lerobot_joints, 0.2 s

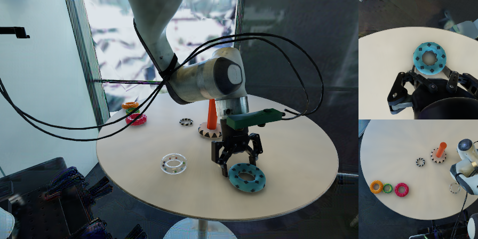R joints -15 40 1 -104 -36 136 -53, 581 -222 2, -15 -38 -91, -92 38 0, 88. Camera 190 -439 394, 55 70 -46, 78 -63 -2
{"j1.pos": -14.8, "j2.pos": 39.8, "j3.pos": 0.7, "j4.pos": -104.5, "j5.pos": -35.7, "j6.pos": 135.6, "j7.pos": -53.4, "grip.pos": 100}

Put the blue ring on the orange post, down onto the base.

{"j1.pos": -14.7, "j2.pos": 39.5, "j3.pos": 0.7, "j4.pos": -104.7, "j5.pos": -35.4, "j6.pos": 135.4, "j7.pos": -53.4, "grip.pos": 100}
